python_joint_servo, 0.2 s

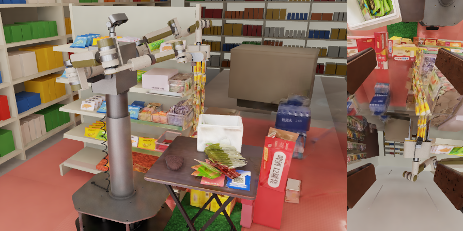R joints 12 64 -85 -5 -34 -77, 489 86 615, -3 100 -6, -100 -3 -6, 84. L joints 156 -35 96 -105 -107 -134, 419 385 458, 3 0 -100, -100 -1 -3, 84. Camera 990 -1678 909, -32 88 -34, 94 34 0
right.servo_j([0.211, 1.113, -1.487, -0.092, -0.587, -1.340])
right.gripper.move(0.084)
left.servo_j([2.730, -0.612, 1.670, -1.826, -1.859, -2.334])
left.gripper.move(0.084)

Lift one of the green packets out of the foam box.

right.servo_j([0.167, 1.198, -1.426, 0.110, -0.373, -1.200])
left.servo_j([2.734, -0.612, 1.673, -1.824, -1.855, -2.337])
